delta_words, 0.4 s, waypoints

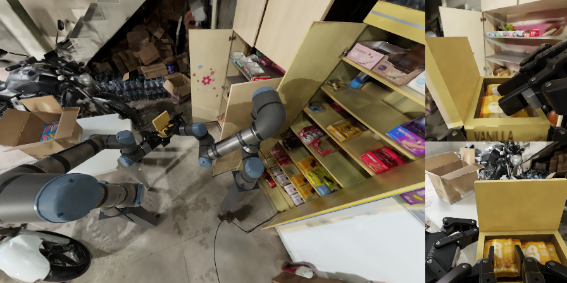R -234 752 638, -73 55 40, 50 4 87, 30. L -243 783 634, 49 22 84, 87 0 -50, 79. Camera 1188, 8 80 60, 100 -10 0

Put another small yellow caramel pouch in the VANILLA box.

R up 1 tipaway 1 open 15 L right 0 tipaway 0 close 18
